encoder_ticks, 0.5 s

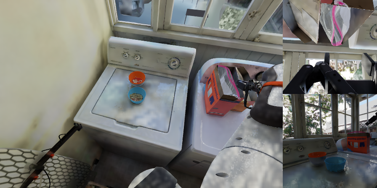R joints -55 12 19 -94 54 132 -81, 666 -365 306, 80 20 -57, -24 97 1, 60. Camera 161 -36 769, 55 19 -81, 29 -96 -3
1420,2189,2265,973,2662,3554,1126,60

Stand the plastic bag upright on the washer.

1459,2268,2282,988,2663,3638,1105,60
